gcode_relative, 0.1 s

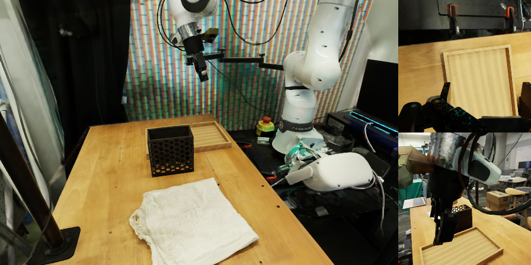R 351 -141 216, -27 29 -92, 6 96 29, 84. Camera 516 678 434, -15 -87 -48, -99 17 0

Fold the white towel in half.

G91 G1 X4.2 Y27.5 Z-3.5 A-1.1 B-0.9 C0.7 S78.9
